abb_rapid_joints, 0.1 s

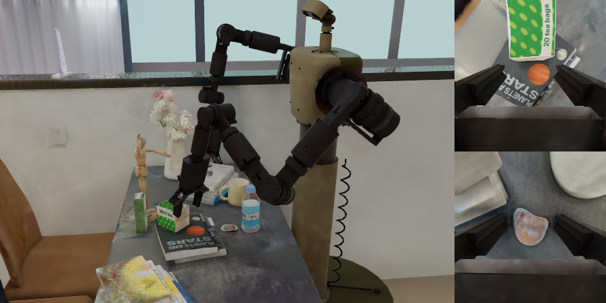R joints 13 90 -83 -92 66 -2 76, 390 -373 11, 19 15 -97, 63 -78 0, 72. L joints -128 -87 136 -101 -31 109 -11, 489 213 125, 19 -18 -97, -71 -71 0, 76. Camera 492 1494 791, -10 -93 -34, -99 10 0
T_ROB_R: MoveAbsJ [13.5,90.4,-82.9,-91.8,66.3,-1.8,76.4], vmax, fine, tool0;
T_ROB_R: g_MoveTo 72.4;
T_ROB_L: MoveAbsJ [-128.0,-86.6,135.6,-101.4,-30.6,108.6,-11.0], vmax, fine, tool0;
T_ROB_L: g_MoveTo 75.9;

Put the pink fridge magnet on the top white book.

T_ROB_R: MoveAbsJ [13.0,90.1,-82.5,-91.5,66.3,-1.3,76.4], vmax, fine, tool0;
T_ROB_R: g_MoveTo 71.8;
T_ROB_L: MoveAbsJ [-127.5,-86.3,135.6,-101.6,-30.5,108.5,-11.0], vmax, fine, tool0;
T_ROB_L: g_MoveTo 77.1;
